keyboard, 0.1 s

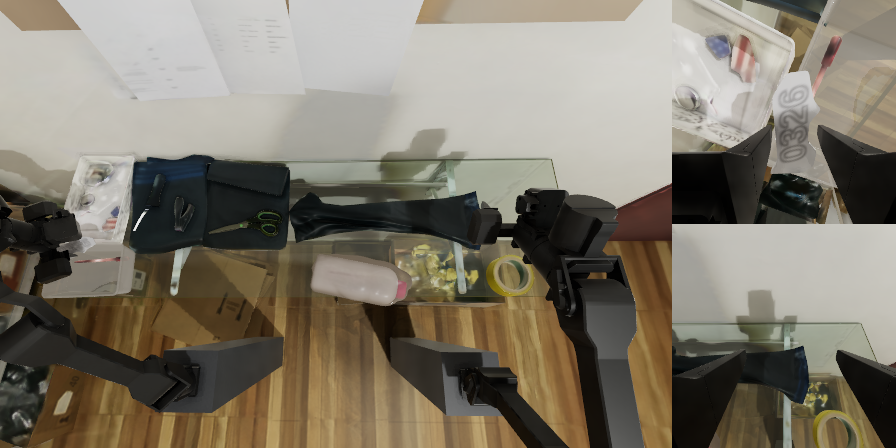R 313 576 213, 0 64 77, 100 1 0, 85. L -685 767 186, -8 99 6, 38 9 -92, 38. Camera 861, -2 95 30, 100 2 0

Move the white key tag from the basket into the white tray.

L> a4 w14 i2 q5 j1 x38
